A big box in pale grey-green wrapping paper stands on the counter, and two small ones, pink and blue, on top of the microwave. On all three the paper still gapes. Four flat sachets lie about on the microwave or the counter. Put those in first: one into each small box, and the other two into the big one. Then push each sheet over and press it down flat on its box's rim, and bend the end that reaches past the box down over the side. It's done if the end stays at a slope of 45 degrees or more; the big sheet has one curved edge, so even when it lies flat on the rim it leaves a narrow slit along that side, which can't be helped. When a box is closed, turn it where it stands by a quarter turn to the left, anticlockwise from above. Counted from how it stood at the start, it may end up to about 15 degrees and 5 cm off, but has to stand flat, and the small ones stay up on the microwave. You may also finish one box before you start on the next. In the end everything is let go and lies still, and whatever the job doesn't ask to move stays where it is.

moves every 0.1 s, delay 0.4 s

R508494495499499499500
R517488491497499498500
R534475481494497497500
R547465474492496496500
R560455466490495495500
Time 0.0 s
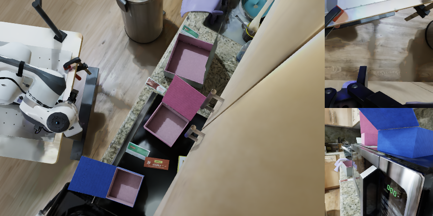C580 R404840314486593534541475588087e314740346

R568450461488494495500
R572447457487494496500
R574447455487493496500
R574448453487493497484
R574449451488493497484
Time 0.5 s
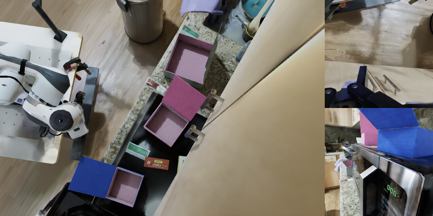C580 R416829307491596526537479590087e319738344

R573450449489492497476
R573452447490492497487
R573455445491492498490
R574457444492492499500
R574464443493492500500
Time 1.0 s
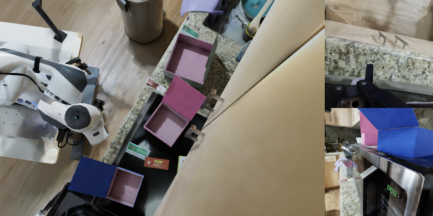C580 R441810292499599510530491595073e336733339

R576471444495492500500
R573486448497493502500
R569499451499493503500
R557512456501495505500
R547520459503496505500
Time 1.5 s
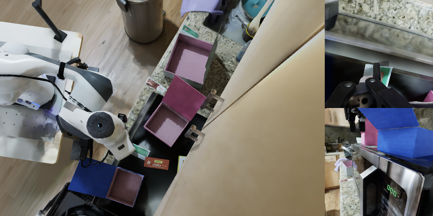C580 R466794273505600498523500597061e359733333

R535519467503497505500
R526514474503497504500
R516506484502497502500
R510499492502498501500
R505495497
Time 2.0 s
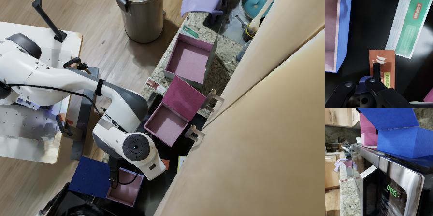C580 R486796257502600498518502598061e385741325

R502494499
R500495499
R500497499
hold
hold
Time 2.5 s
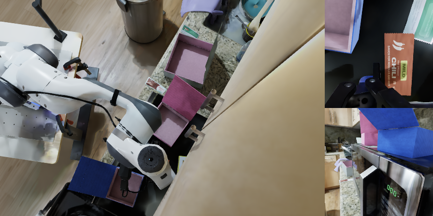C580 R491800252500600499517501598061e394748321

hold
hold
hold
hold
hold
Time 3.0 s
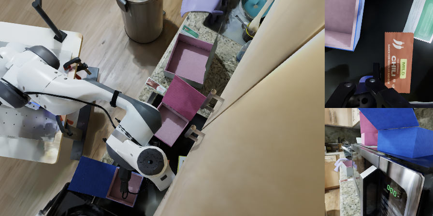C580 R491798252500600500516500599061e395749320

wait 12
R498505500
R497510498
R496516497
R497519497
R499515497
R499514499
R500512499
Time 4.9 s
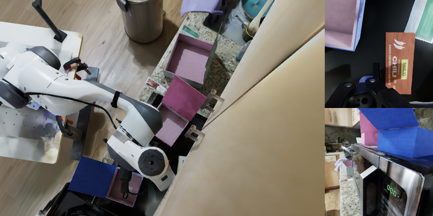C580 R491800252499600501516500599061e395749320

R500510500
R500510501
R501509501
R501508502
R501507502
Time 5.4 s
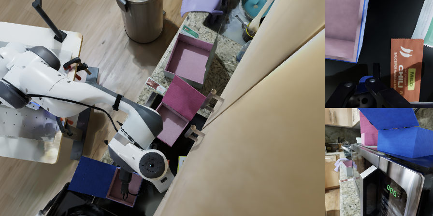C580 R490805250498600501517499599061e395749320

R501504501499500498460
R501501501499500498460
R500501501499500499460
R500502502499500499460
R500503502499500499461
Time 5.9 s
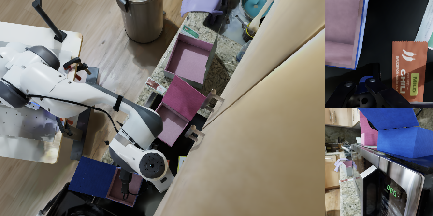C580 R490808250498600501517499599060e395749320

R500504502499500499468
R500504502499500499468
R500504502499500499468
R501504502
R501504502
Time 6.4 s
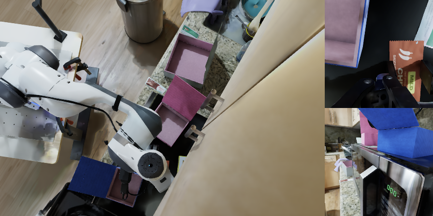C580 R490807250499600501517499599032e394748320

R500504501
R500504501
R499504500
R499504500
R499504500
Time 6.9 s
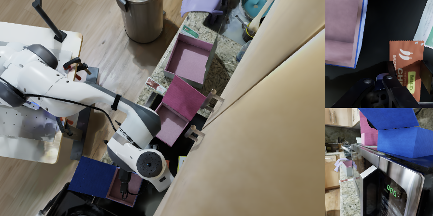C580 R490807251501600501517499599032e393748321

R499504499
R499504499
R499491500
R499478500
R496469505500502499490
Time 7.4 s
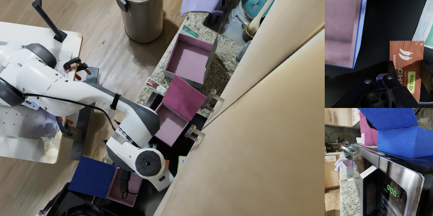C580 R490807251501600500517500599032e393747321

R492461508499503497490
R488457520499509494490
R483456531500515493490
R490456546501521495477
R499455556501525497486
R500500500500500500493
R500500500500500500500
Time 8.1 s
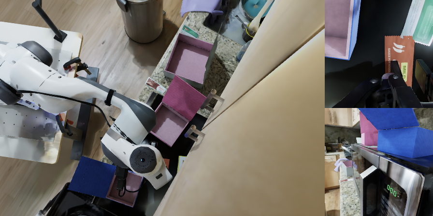C580 R490798254505600500520499598018e389745323

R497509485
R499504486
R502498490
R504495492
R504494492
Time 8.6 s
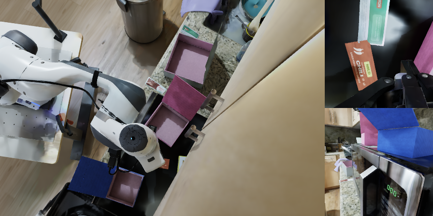C580 R489790266509600500532497595000e381739328

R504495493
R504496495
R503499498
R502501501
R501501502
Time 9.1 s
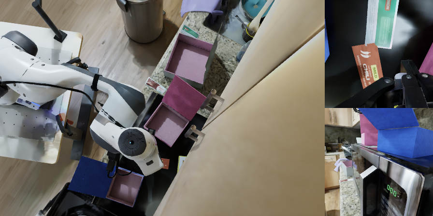C580 R488791264510600500532497595000e381739327

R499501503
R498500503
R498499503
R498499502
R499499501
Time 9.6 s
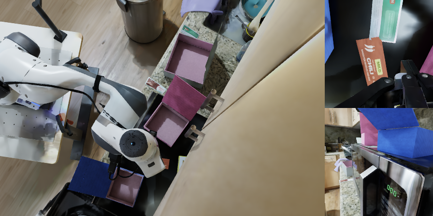C580 R489791262510600499532498595000e383740327

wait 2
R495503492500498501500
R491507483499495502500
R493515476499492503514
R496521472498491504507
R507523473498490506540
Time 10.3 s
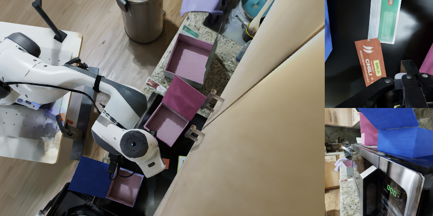C580 R489791262509600500532497595000e383741326

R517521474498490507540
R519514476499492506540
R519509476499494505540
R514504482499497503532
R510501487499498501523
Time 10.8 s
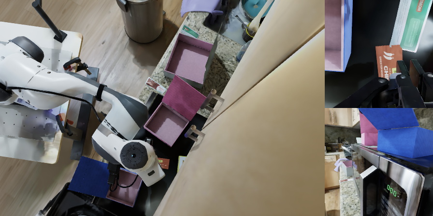C580 R486796255505600500523499597014e386742324

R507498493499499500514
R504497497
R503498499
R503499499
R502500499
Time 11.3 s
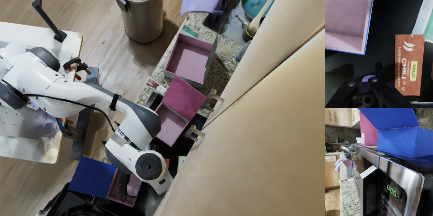C580 R490799249500600501517499599059e395749319

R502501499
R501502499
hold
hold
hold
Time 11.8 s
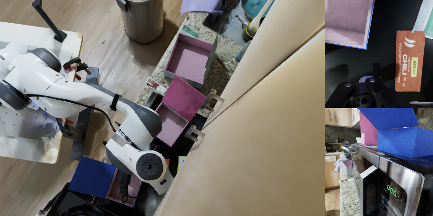C580 R491798249501600500517500599061e396750318

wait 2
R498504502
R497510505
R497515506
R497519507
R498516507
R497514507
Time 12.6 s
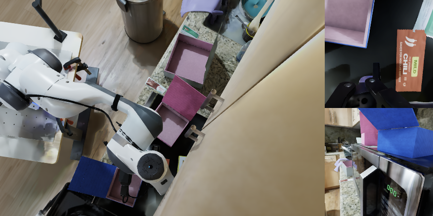C580 R491799249500600500517500599061e396750318

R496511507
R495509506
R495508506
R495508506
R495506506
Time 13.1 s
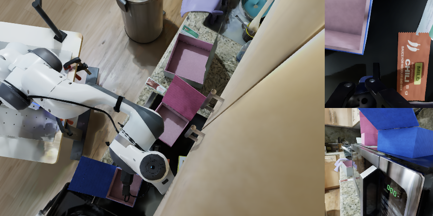C580 R492805249499600501516499599061e396750319

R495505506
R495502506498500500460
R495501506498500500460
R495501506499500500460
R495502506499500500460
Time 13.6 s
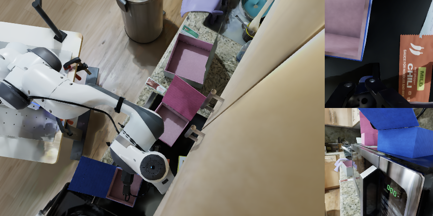C580 R492808249500600501517499599061e396750319

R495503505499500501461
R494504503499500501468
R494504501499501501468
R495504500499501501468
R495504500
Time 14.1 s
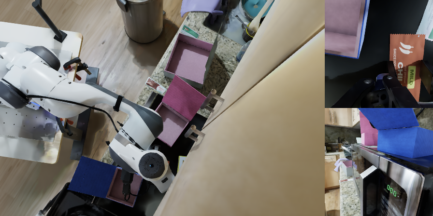C580 R492807250501600500516499599032e395749320

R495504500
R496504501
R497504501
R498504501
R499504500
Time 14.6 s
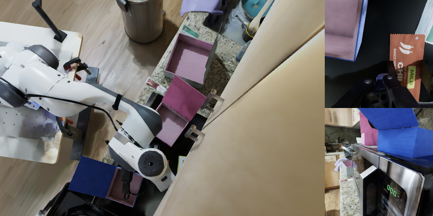C580 R491807250501600500515500599032e394748320

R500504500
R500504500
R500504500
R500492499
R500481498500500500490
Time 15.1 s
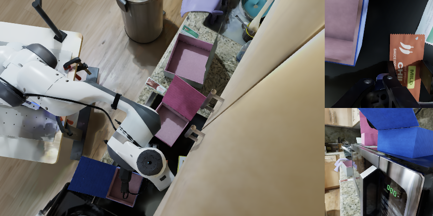C580 R490807251500600499516501599032e393747321

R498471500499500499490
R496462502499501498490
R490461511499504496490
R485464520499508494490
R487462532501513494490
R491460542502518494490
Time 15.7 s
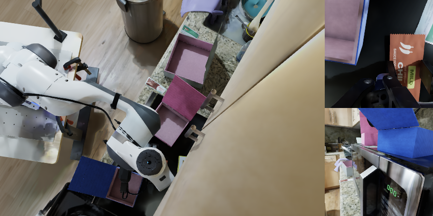C580 R490805250501600499516501599032e392747321

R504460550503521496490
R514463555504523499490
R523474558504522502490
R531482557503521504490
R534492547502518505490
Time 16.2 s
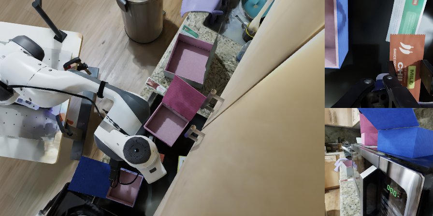C580 R487793259506600498530500595032e385742325

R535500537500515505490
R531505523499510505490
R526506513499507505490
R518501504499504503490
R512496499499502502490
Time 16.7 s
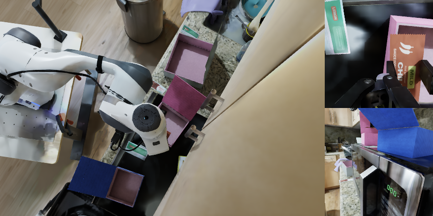C580 R495786281504600501553497585032e385741330

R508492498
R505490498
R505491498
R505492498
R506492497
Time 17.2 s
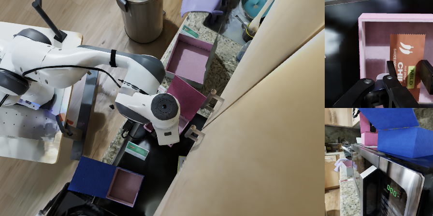C580 R501791286501600500559500581032e392745330

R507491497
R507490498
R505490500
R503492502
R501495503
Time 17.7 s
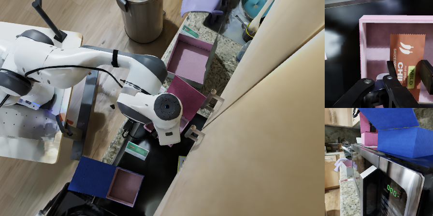C580 R501791286498600500559501580032e394746330

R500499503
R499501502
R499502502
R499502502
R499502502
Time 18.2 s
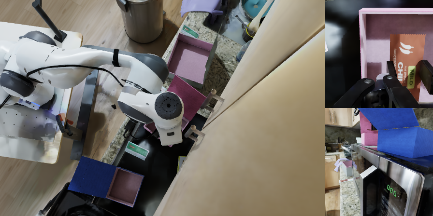C580 R502788285500600499559501580032e396747330

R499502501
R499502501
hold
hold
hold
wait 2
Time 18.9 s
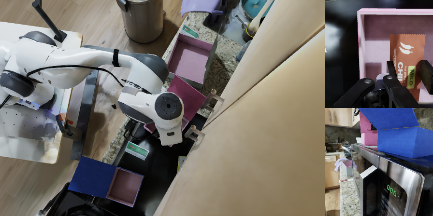C580 R503788285500600500559501580032e396747329

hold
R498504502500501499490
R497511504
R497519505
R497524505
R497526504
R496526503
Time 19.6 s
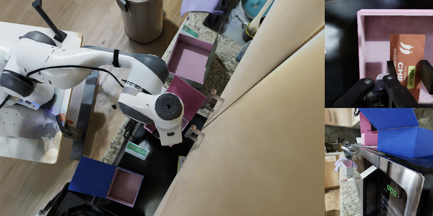C580 R502789285500600500560500580032e395747330

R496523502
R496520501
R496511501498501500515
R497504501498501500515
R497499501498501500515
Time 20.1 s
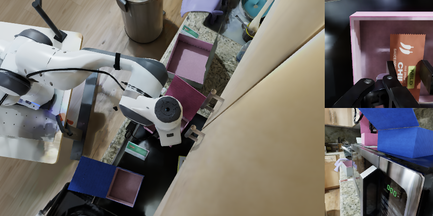C580 R503798286500600501560499580032e393745330

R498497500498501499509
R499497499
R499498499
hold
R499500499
